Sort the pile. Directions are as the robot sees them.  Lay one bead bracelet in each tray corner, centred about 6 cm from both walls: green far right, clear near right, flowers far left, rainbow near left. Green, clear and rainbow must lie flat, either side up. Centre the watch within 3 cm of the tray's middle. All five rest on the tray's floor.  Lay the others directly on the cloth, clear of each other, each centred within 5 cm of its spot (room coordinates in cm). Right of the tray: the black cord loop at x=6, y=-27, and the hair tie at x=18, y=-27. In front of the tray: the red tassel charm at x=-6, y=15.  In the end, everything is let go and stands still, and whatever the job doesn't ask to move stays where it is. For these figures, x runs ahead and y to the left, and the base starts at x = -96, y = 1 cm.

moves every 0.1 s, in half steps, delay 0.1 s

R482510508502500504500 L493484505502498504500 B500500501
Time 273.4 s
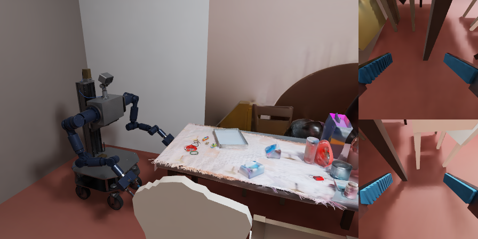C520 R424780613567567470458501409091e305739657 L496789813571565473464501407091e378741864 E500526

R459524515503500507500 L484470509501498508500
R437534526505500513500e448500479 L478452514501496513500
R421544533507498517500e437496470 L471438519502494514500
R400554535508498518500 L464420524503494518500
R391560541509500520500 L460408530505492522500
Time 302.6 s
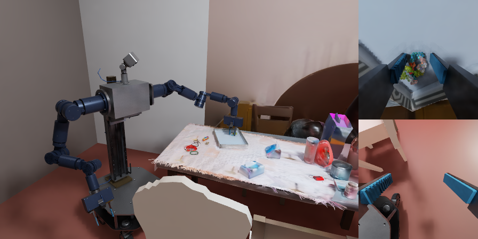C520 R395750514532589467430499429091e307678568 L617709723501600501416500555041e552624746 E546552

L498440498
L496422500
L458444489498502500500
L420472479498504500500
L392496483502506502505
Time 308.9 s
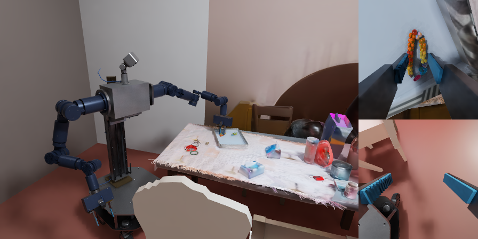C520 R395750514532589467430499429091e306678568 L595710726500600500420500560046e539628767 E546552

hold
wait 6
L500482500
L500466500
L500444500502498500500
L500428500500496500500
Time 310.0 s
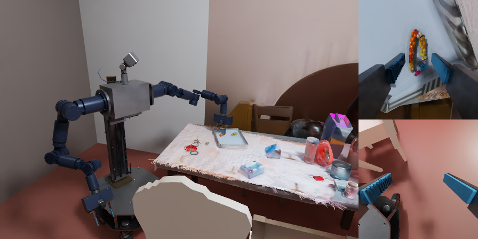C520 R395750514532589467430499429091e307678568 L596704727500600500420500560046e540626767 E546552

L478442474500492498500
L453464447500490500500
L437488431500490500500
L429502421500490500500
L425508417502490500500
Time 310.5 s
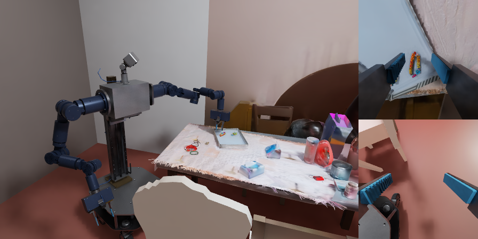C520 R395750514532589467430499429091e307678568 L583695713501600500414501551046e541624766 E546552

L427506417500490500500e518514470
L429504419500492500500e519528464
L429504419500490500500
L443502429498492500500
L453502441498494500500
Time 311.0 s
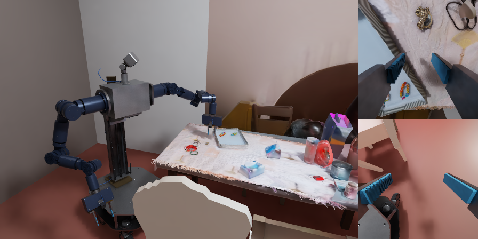C520 R395750514532589467430499429091e307678568 L565698692500600500409500542046e545629758 E546552

L465500455
L474500468500498498500
L486500484
L496498496
hold
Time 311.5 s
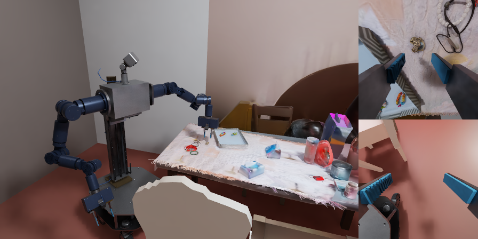C520 R395750514532589467430499429091e307678568 L558698685501600500408500540046e547634751 E546552

hold
L496516490500522502505
L494532482500544502505
L492534480500544500500
L494534482500538500500
L496532490500520500500
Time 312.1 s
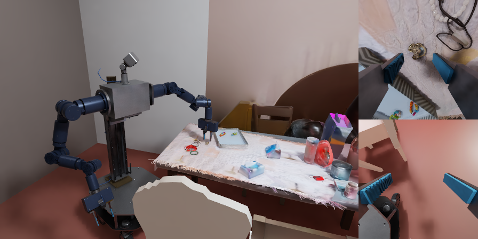C520 R395750514532589467430499429091e307678568 L557705682500600501425500566051e547636749 E546552

L498530496
L498528498
L498526500
L500514500500500500460
L500504500500500502460
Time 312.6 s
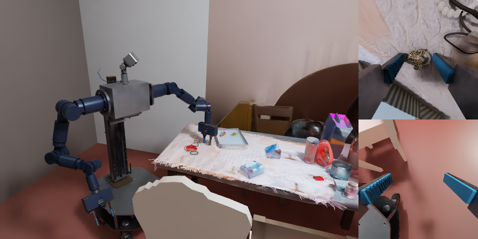C520 R395750514532589467430499429091e307678568 L557711681501600500426500567036e546639748 E546552

L500498500500500502464
L500498500500500500464
L500500500500500500464
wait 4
L500488500
L500476500
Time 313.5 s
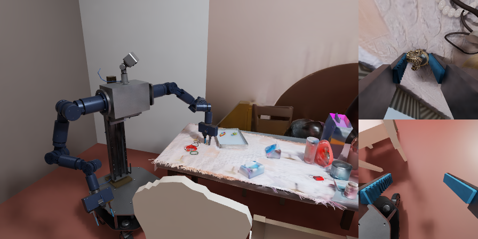C520 R395750514532589467430499429091e307678568 L558711681500600501426500567036e546639748 E546552

L500460500
L502448500
L502440500
L502434500
L502460500
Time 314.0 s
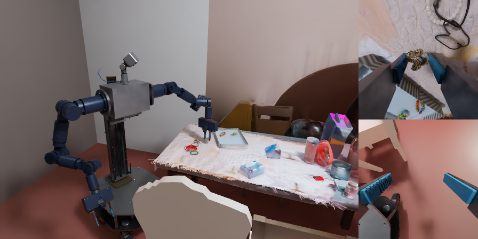C520 R395750514532589467430499429091e307678568 L557698681500600501426500568036e548635747 E546552

L502488498
hold
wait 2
L520500508500494500490
L540498517500488498490
L566498525500480498490
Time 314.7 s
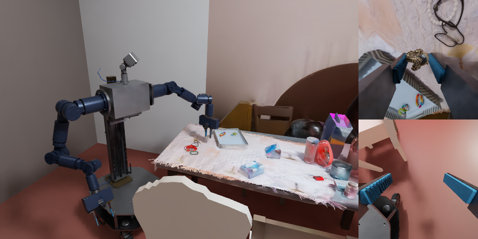C520 R395750514532589467430499429091e307678568 L562696682501600500423501564036e549632748 E546552

L582498531500474500490
L597496537500470500490
L609496542500466500490
L613496542498464498490
L613494540498466498490
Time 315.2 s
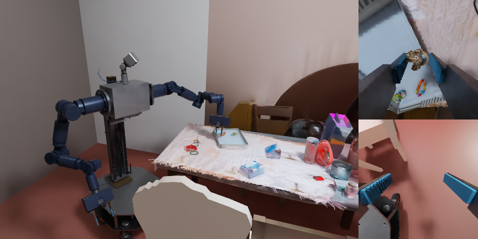C520 R395750514532589467430499429091e307678568 L588696693501600501408501539036e550628748 E546552

L605496537500468500490
L596498531500472500490
L564526519498486498490
L538552511
L514556506
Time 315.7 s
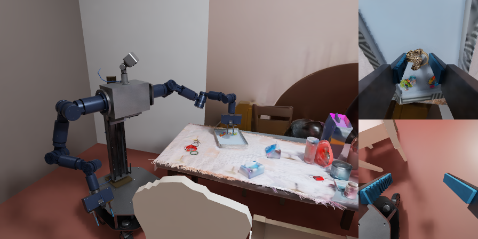C520 R395750514532589467430499429091e307678568 L609701700502600499402502522036e552627742 E546552

L504546500
L500538500
L498530500
L500516500500500502515
L500504500502500502515
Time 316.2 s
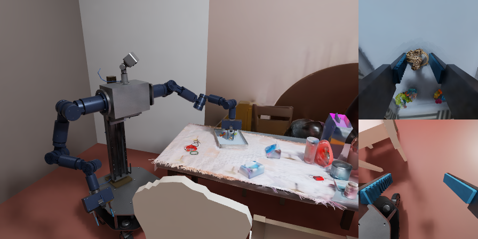C520 R395750514532589467430499429091e307678568 L609710701501600500402501522040e552631741 E546552

L500498498500500500511
hold
hold
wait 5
L500482500
L500466500
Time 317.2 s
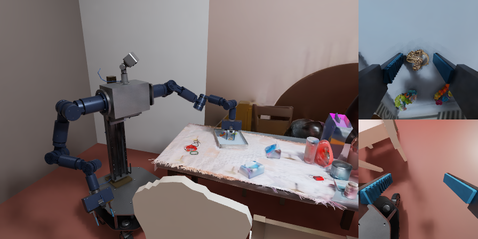C520 R395750514532589467430499429091e307678568 L609709701501600500403501522052e552630740 E546552

L500442500500486500500
L498424500500474500500
L470442478500466500500
L441464455500460500500
L417488443500458500470
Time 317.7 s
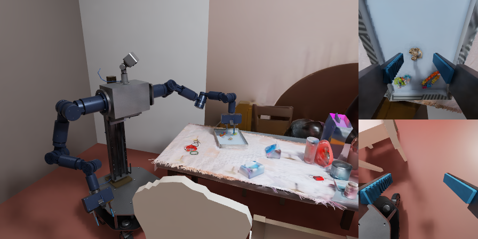C520 R395750514532589467430499429091e307678568 L603695696502600500400502496052e552628741 E546552

L409500437500454500470
L405506435502454502487
L405506433502454500500e487554464
L407506433500454500500e485558456
L405506433500452500500
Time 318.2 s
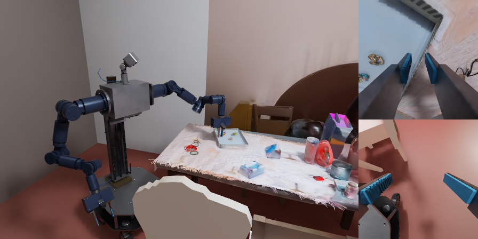C520 R395750514532589467430499429091e307678568 L578695678501600500413501451023e549639735 E546552

L405504433500454500500
L405504431500454500500
L407504431498454500500
L407504431498454500500
L405504431500454502500
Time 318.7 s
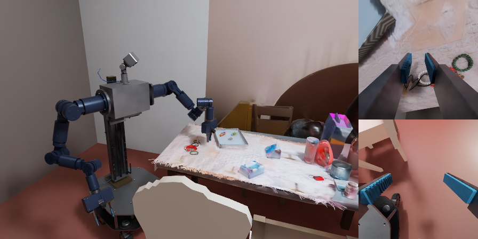C520 R395750514532589467430499429091e307678568 L553697660501600500445501416023e543652719 E546552

L405502431500454502500
L411502435500456500500e475514430
L415502437500458500500e481504438
L431500449500466500500
L443500459498474500500
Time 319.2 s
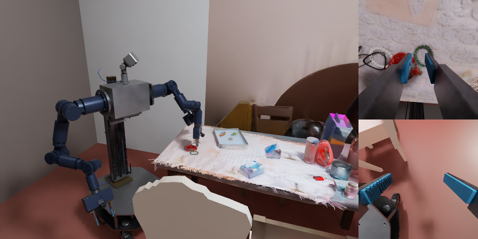C520 R395750514532589467430499429091e307678568 L530698643500600501482501402023e537657701 E546552

L460500471500480500500
L474500480500488500500e510484486
L488500490e520480500
hold
hold
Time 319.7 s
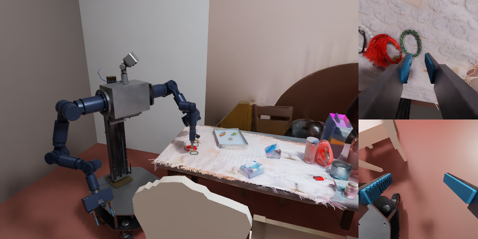C520 R395750514532589467430499429091e307678568 L524698638500600500493500400023e534658695 E546552

hold
L508516496500496500500
L514534492500492500500
L514538494500492500500
L512534494500494500500e506500514
L508532498e506500512
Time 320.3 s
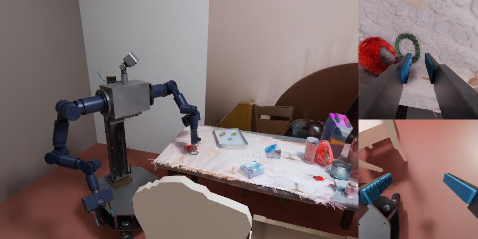C520 R395750514532589467430499429091e307678568 L527705637500600500498500400023e534659697 E546552

L504528500
L500526500
L500524500
L500514500500500500477
L500504500500500500477
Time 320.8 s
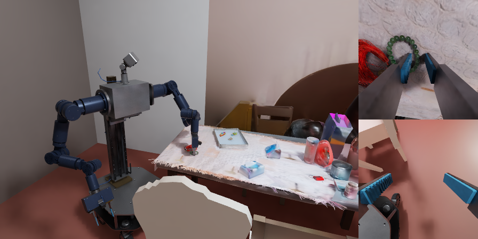C520 R395750514532589467430499429091e307678568 L528712637500600500499500400008e534660700 E546552

L500500500500500500493
L500498500500500500493
L500498500500500500493
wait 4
L500488500
L500478500
L500462500
L500448500
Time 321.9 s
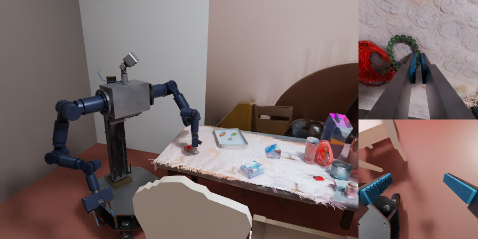C520 R395750514532589467430499429091e307678568 L528708637501600500499500400007e535658698 E546552

L502438500
L502434500
L500462498
L500490498e510486496
Le508490502
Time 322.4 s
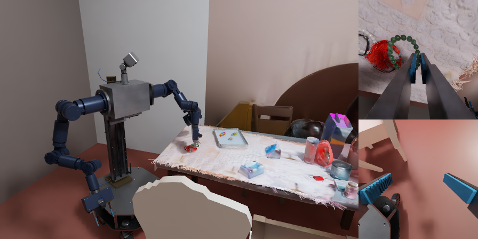C520 R395750514532589467430499429091e307678568 L528697637500600500499500400007e537654695 E546552

hold
hold
hold
L518498508500508500493
L536498514500514500493
L560498525500522498493
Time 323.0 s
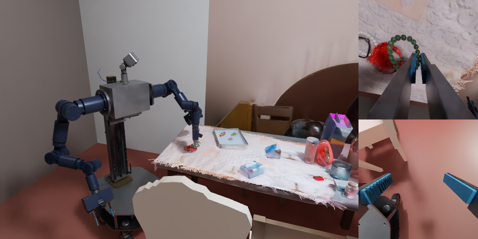C520 R395750514532589467430499429091e307678568 L531696638500600500493500400007e540651698 E546552

L576498533500530498493e543462553
L595498541502538498493e545454563
L609496545502542498493
L613496547500542498493
L613496547500544500493
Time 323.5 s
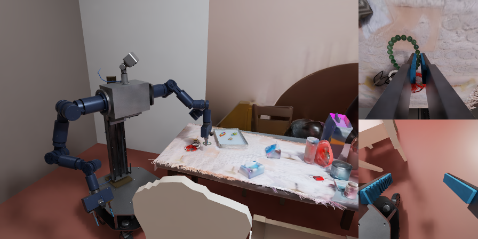C520 R395750514532589467430499429091e306678568 L557696649502600501456501410007e549642712 E546552

L613498549500544500493
L615496550500544498493
L615496549500542498493
L613496547500542498493
L613496547500544498493
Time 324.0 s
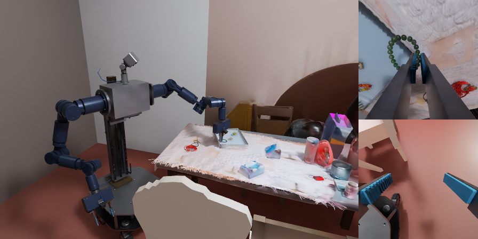C520 R395750514532589467430499429091e307678568 L587696662503600501421503438007e554631721 E546552

L613494548500544498493
L605494541498538500493
L599496539498534500493e506470466
L568524525500518498493e500492466
L538552513
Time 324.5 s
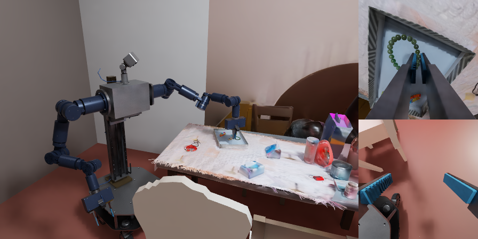C520 R395750514532589467430499429091e307678568 L613697674504600499406504466007e556624718 E546552

L516554506
L504546500
L500538500
L500530500
L500514500500500500515
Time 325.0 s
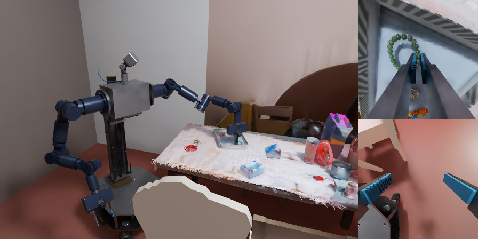C520 R395750514532589467430499429091e307678568 L615709674504600499406503467007e555626714 E546552

L500504500498500500515
L500500500498500500507
hold
hold
hold
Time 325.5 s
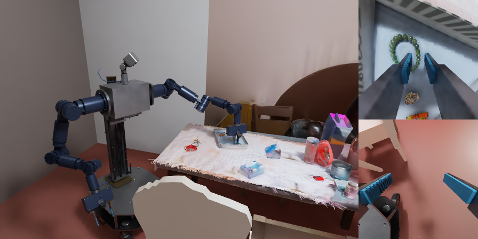C520 R395750514532589467430499429091e307678568 L614710674504600499406503467022e556626715 E546552

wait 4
L500480500
L500460500
L498438502
L494420502502500502500
L450444505
L408474505
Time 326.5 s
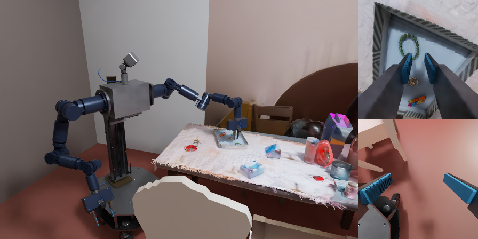C520 R395750514532589467430499429091e307678568 L610695673504600499406503467022e556624720 E546552

L384502519504504504494
L380508517504504504494
L378510517e477538560
L378508517e477536552
L378510515502504502500
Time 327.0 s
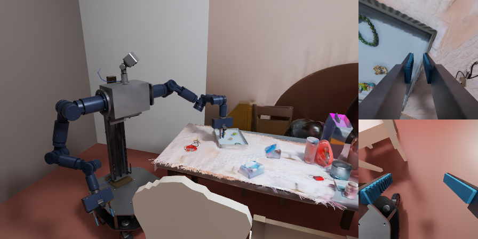C520 R395750514532589467430499429091e306678568 L578696676502600500405502468017e552632737 E546552

L378508515
L380506513502502504500
L382506513
L400506511
L416506509502504502500
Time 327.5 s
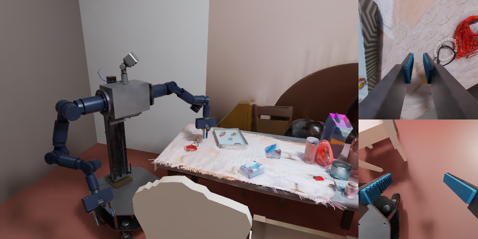C520 R395750514532589467430499429091e307678568 L548697679499600501405500469017e548638743 E546552

L440504505
L460502503
L480500502
L494500500
hold
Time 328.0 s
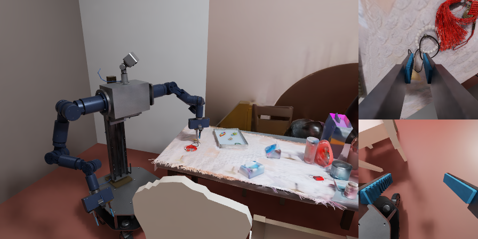C520 R395750514532589467430499429091e307678568 L538698680499600502404499471017e547642743 E546552

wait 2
L500512492500508502500
L500526484498516502500
L498530484498514500500
L498528488500510500500
L498526494
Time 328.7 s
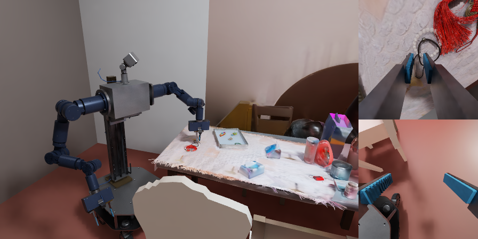C520 R395750514532589467430499429091e307678568 L538704677498600502402499480017e546644742 E546552

L500526496
L500524498
L500520500
L498510500500500500483
L498504500500500500483
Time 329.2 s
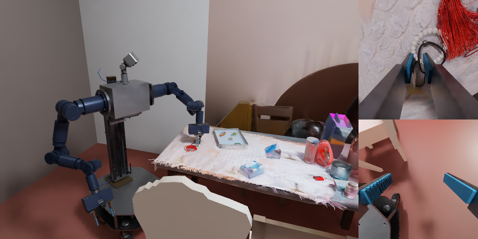C520 R395750514532589467430499429091e307678568 L538709676498600502402499481003e545646742 E546552

hold
hold
hold
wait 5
L500488500
L500480500
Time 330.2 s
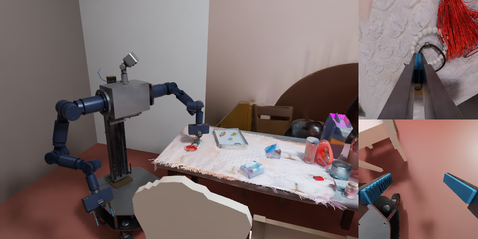C520 R395750514532589467430499429091e307678568 L538709676498600502402499481001e545646741 E546552

L502466500
L502456500
L502448500
L500444500
L500466498
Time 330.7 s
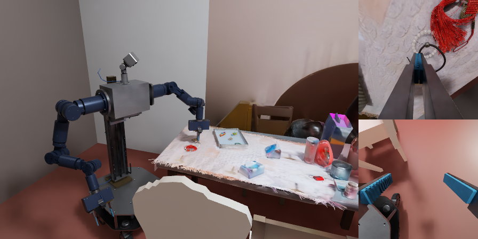C520 R395750514532589467430499429091e307678568 L538698676498600502402498481001e547643739 E546552

L502490498
hold
hold
L498498480500508500500
L499498462500514500500
L499498436498522500500
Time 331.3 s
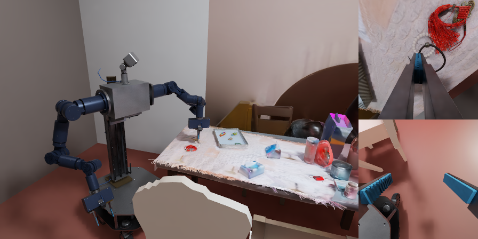C520 R395750514532589467430499429091e307678568 L538696673498600502401498485001e549642733 E546552

L499498418498528500500
L498494400498536500500
L498494388498540498500
L496494380498540498500
L496494380498542500500
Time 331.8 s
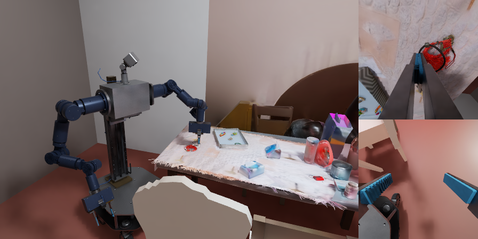C520 R395750514532589467430499429091e307678568 L537696647499600502402498519001e548642709 E546552

L496494380496542500500
L496494380496540498500e466490393
L496494390498538498500e458492399
L494496398498534500500
L497522428498518500500
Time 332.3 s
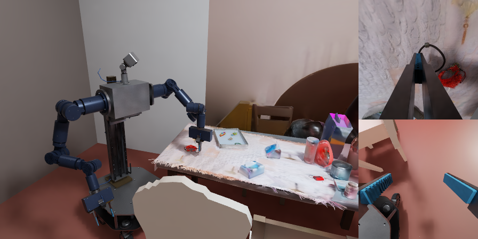C520 R395750514532589467430499429091e307678568 L537696617500600501416499554000e542640685 E546552

L499546458
L498550484e470534488
L498542496e472538496
L498534500
L500528500
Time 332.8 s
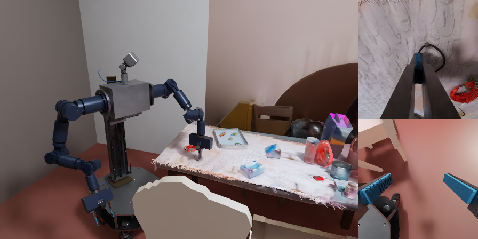C520 R395750514532589467430499429091e306678568 L537706611500600500417500556000e536643678 E546552

L500514500500500500516
L500504500500500500516
L500500500500500500506
hold
hold
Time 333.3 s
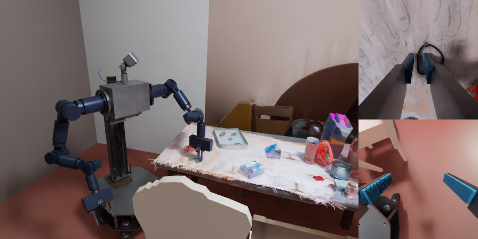C520 R395750514532589467430499429091e306678568 L537708611500600500417500555016e536643679 E546552

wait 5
L500482500
L500466500
L498444502
L498428504
L482452538e502512514
L465480574e501544544
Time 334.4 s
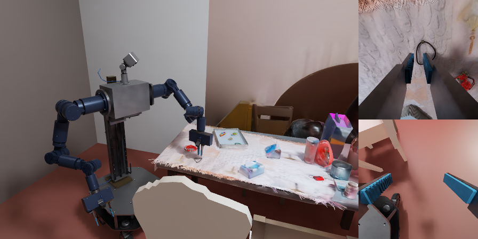C520 R395750514532589467429499429091e306678568 L535695614501600499417501556016e537643681 E546552

L457502595502500500522
L453508601502500500522
L453512601502500500507
L453512599
L461510586
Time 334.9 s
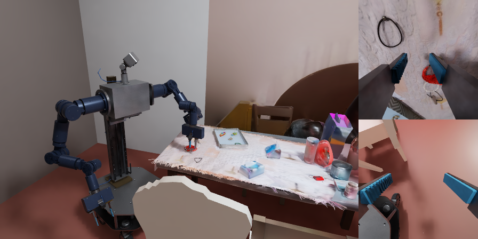C520 R395750514532589467430499429091e306678568 L522697640501600500417501555038e538654695 E546552

L467508572e511510554
L475504554e517496544
L483504540
L492502520
L498500506
